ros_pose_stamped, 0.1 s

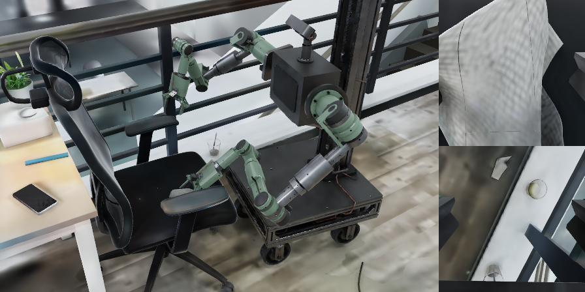R 410 -464 583, 27 -1 -96, 59 -79 17, 75. L 521 92 492, 76 -7 -65, -10 -100 0, 75. Camera 854 1477 1718, -28 -78 -56, -94 34 0
right_pose: {position: {x: 0.4096, y: -0.4638, z: 0.5828}, orientation: {x: 0.937, y: 0.323, z: 0.126, w: 0.047}}
right_gripper: {position: 0.0754}
left_pose: {position: {x: 0.5207, y: 0.0922, z: 0.4925}, orientation: {x: 0.907, y: -0.043, z: 0.419, w: 0.021}}
left_gripper: {position: 0.0754}

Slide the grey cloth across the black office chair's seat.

right_pose: {position: {x: 0.4094, y: -0.4639, z: 0.5828}, orientation: {x: 0.937, y: 0.322, z: 0.127, w: 0.046}}
left_pose: {position: {x: 0.5199, y: 0.0929, z: 0.4887}, orientation: {x: 0.907, y: -0.044, z: 0.417, w: 0.023}}
